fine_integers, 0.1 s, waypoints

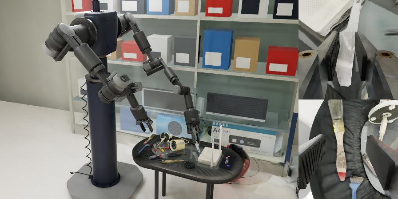R 328 -6 88, 27 34 -90, 96 -20 21, 49. L 642 4 60, 35 -54 -77, -84 -55 0, 20. Camera 953 -1674 947, -33 88 -34, 94 35 0
32847,-621,8785,-22675,-19290,-6688,4864,64194,448,6043,23577,-12766,8593,1952

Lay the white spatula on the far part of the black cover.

32889,-614,8825,-22723,-19230,-6688,5048,64410,1810,7585,23704,-12565,8620,1700
